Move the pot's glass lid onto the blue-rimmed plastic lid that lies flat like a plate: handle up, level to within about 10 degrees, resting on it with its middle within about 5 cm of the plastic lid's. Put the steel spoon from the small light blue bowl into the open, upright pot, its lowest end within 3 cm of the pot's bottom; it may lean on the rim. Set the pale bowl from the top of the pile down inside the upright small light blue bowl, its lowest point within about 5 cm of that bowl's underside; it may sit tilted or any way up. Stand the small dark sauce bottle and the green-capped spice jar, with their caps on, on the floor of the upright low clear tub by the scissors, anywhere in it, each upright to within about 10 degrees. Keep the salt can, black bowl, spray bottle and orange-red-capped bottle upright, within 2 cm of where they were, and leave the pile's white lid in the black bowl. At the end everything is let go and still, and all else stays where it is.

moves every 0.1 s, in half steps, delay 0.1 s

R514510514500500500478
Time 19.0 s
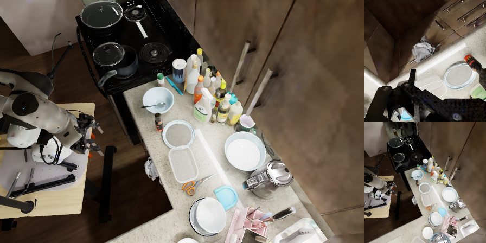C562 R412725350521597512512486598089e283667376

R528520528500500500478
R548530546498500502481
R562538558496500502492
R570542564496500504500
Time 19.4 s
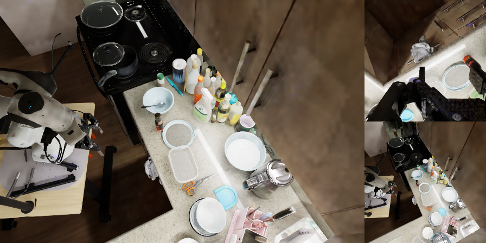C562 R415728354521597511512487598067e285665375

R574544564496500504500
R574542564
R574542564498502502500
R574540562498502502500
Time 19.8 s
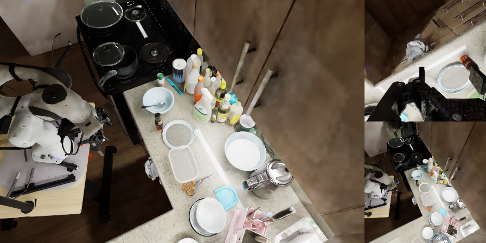C562 R423734363519598509511489599067e293661373

R574540562
R576538562496502502500
R578536564
R580534564496500504500
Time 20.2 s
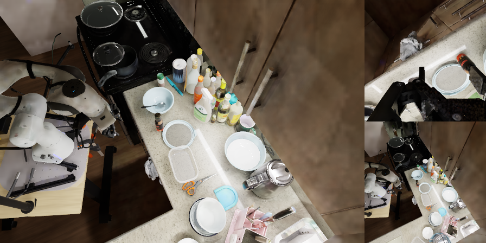C562 R432741371518598507511491599067e303656373

R582534566
R582534564498500504500
R584536566498502504500
R584536566498502504500
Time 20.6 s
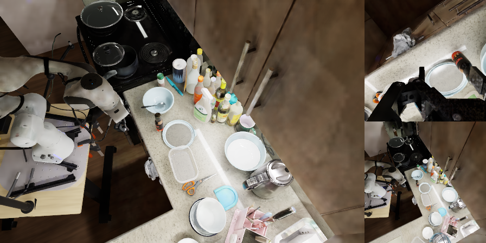C562 R442747381515599504510494599067e317651374

R584536568498500504500
R584536568498500504500
R584538568496500504500
R582536564
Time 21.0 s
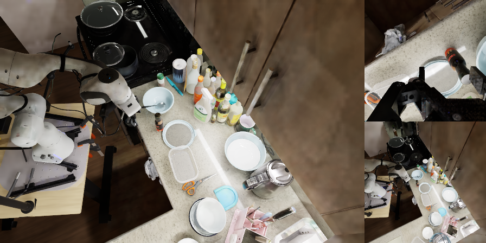C562 R451753391513599503510496599067e330649377

R580534558496502502500
R562522540
R556518532
R552514528496500500500
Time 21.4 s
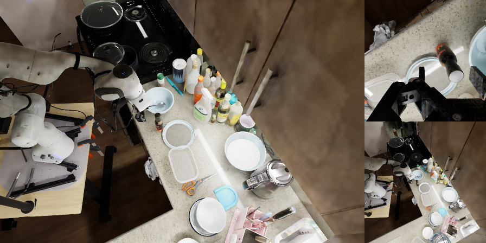C562 R458758398511599502510497599067e341650378

R544508522
R540508522
R538508520496500500500
R534506518
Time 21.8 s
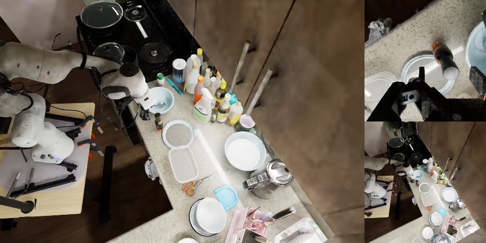C562 R462760401510599502510497599067e347650379

R532504516
R530504514
R528502514496500498500
R528502514
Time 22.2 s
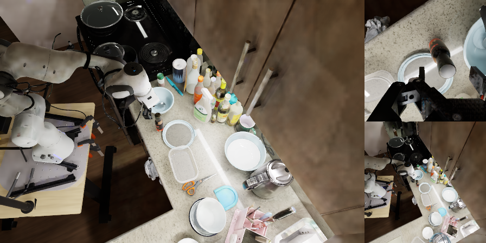C562 R464762403509600501510498599067e350651380

R528504514
R526502512
R522500508
R520496504
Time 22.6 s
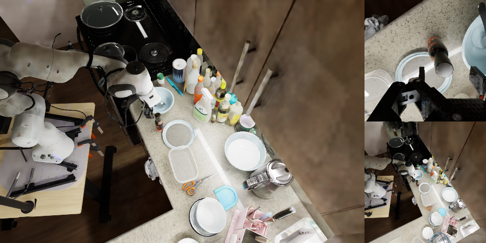C562 R466763405509600501510498600067e352652381

R518494502
R516494502
R514494502
R512496502
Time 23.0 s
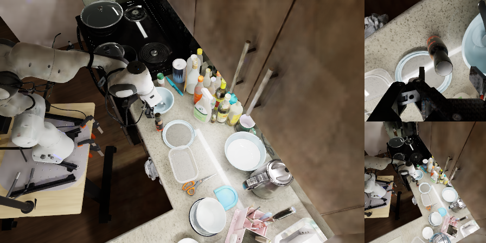C562 R467763405510600500510499600067e353652381

R508498502
R506500502
hold
hold
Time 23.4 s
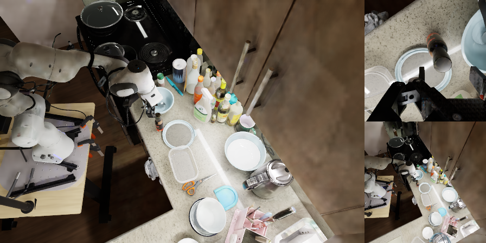C562 R468763405511599500510499600067e354652381

hold
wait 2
R502518498498500500493
R506538500498500502493
R508554500498500502495
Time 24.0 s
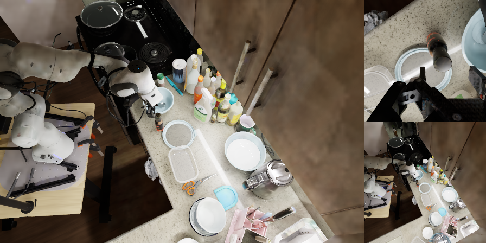C562 R469764405511599499510500600060e356652381

R508558500
R506546500
R502538500
R500528498
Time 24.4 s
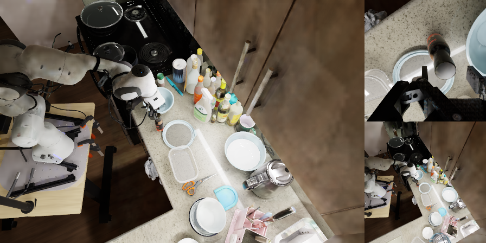C562 R470772406510600499510500600060e360654382

R500522498
R498520498
R498520498
R498520496
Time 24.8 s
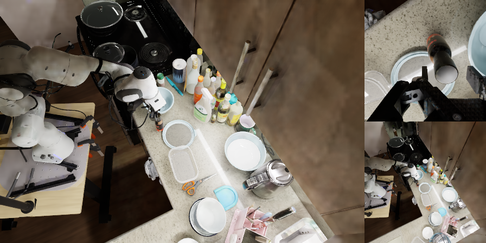C562 R471775406510600499510500600060e362655382

R496522496
R496522496
R494516496
R494510496
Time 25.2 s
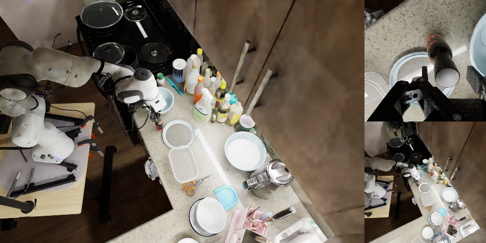C562 R471777406510600499510500600060e364655382

R494506496
R494502496
R492502496
R492502496
R492502496
R492502496
R494500496
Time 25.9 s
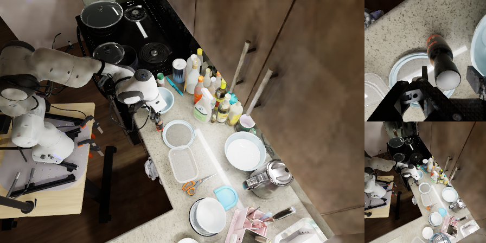C562 R471778406510600499510500600060e364655382

R496498496
R496496496
R498494496
R498494496
R498494496
R498496496
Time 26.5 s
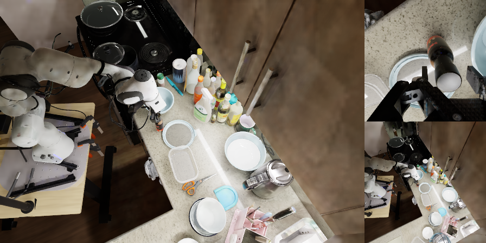C562 R471778406510600499510500600060e364655382

hold
hold
hold
hold
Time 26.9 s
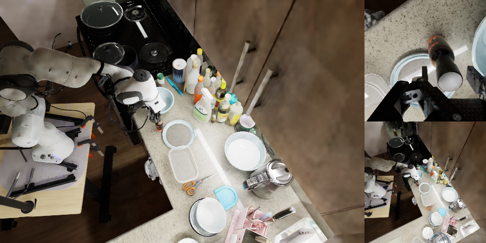C562 R470778405510599499510500599060e364655382

hold
R500500502500500500460
R500500502500500500460
R500500502500500500460
R500500502500500500460
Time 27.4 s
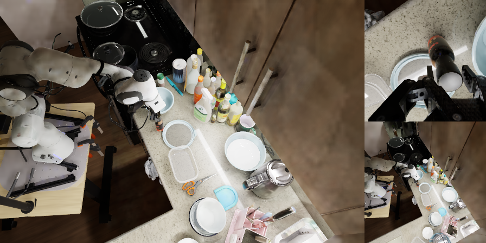C562 R470778405510599499510500599043e363655382

R500498502500500500462
R500498502500500500462
R500478502500500500462
R500456502
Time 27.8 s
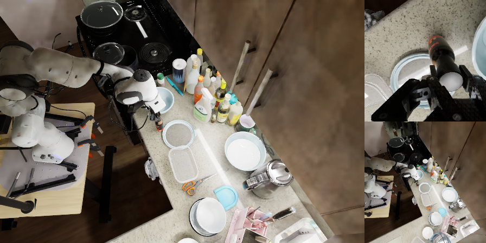C562 R470778405510599499510500599038e363655382

R500424500
R500398500500504500490
R512396480500506502490
R524408462500508502490
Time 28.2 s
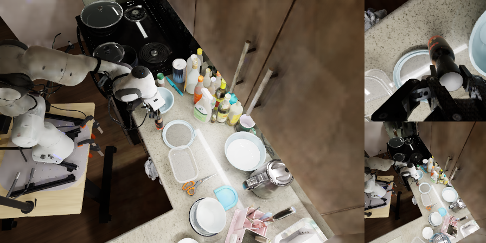C562 R471770405511599498510501599038e360654381

R534432442502508502490
R544452430502508504490
R548466426502504504490
R552472426502502506490
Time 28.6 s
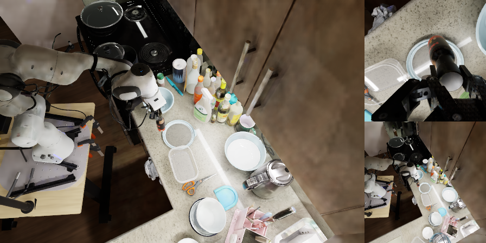C562 R475760394512599496516502599038e357653380

R558478430504502506490
R560482430504502506490
R564484432504502504490
R564484432506502504490
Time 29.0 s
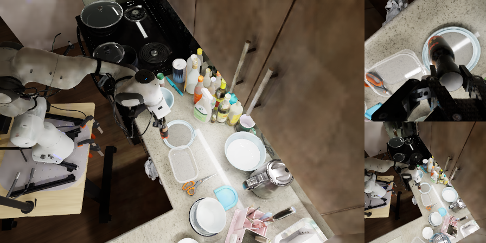C562 R480757383512599495518503598038e359653378

R564484434506502504490
R564484434506502506490
R566486434506502506490
R566488434506502504490
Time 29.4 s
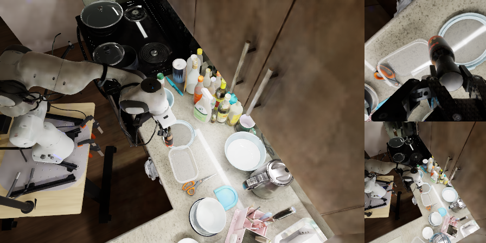C562 R487754370511599494521503598038e365655376

R568492432508502504490
R568494432508502504490
R568498430508502504490
R568502430506502504490
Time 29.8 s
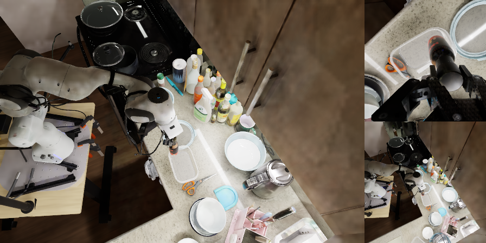C562 R494753358511599494524503597038e371658374

R566506436506500504490
R562510444506500504490
R550508466508500504490
R546508472508500502490
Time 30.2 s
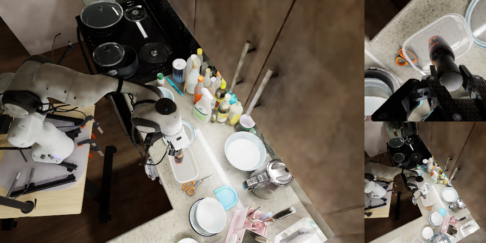C562 R500755347511599493526504596038e377662371

R542508476508498502490
R536504484508498502490
R534506484508498502490
R532506486508498502490
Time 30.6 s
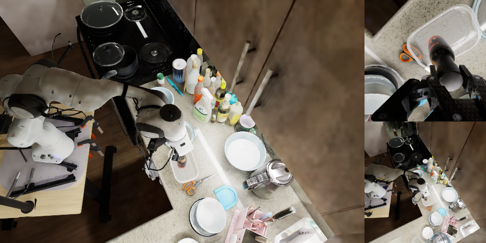C562 R503756343511599493527503596038e381664370

R530506488508498502490
R528506488508498502490
R528506490506498502490
R526504492506498502490
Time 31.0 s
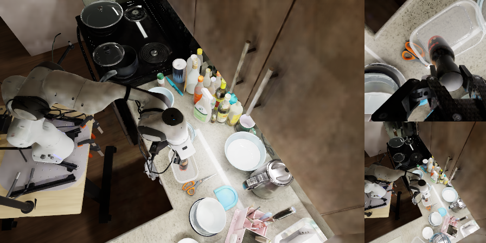C562 R504757341511599493528503596038e383666369

R526504494506498502490
R526506492508498502490
R522504496508498502490
R520502498508496502490
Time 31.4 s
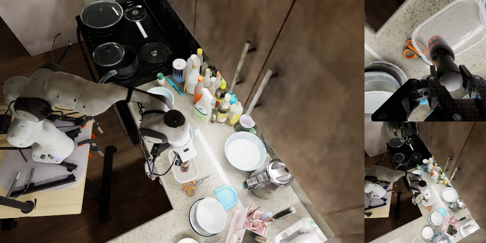C562 R506757339511599493529503596038e384667368

R518502502508496502490
R516500506508496502490
R516500508508496502490
R516500508508496502490
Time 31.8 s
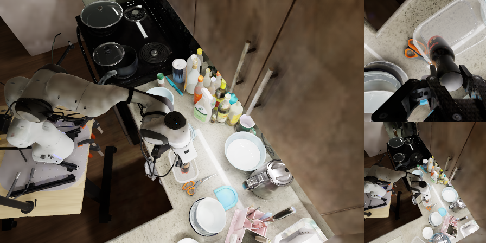C562 R506758338510599494528503596038e385668368

R516498504506498502490
R514498500
R510498500
R504498500
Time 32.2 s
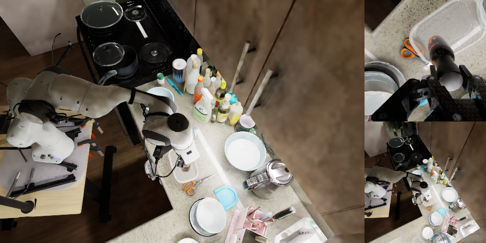C562 R508758339509600497527500596038e387669367

hold
hold
R496498502
R496500502
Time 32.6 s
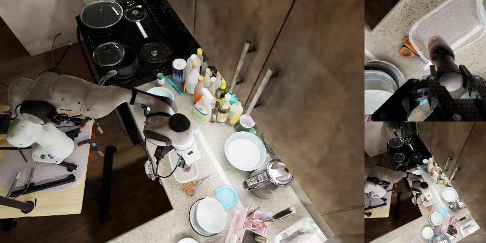C562 R508758339509600497527500596038e387670367

R496500502
R496500502
R496500502
R496500502
R496500502
R496500502
R496500502
R496500502
R496500502
R496500502
R496500502
hold
hold
R498496500
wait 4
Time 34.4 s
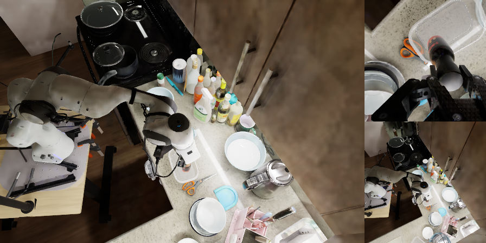C562 R508757339509600497527500596038e387669367

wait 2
R504520494
R506540492
R506558490
R512570488
R516558490
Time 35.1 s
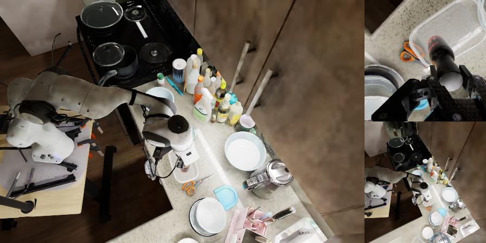C562 R506761339508600497528500596038e387670367

R518554492
R518548494
R518536496
R516534496
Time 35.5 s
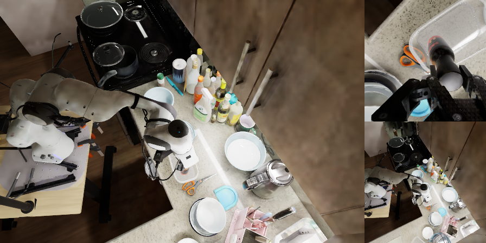C562 R506769338508600497528501596038e389671367

R516532496
R516530494
R516530494
R518530494
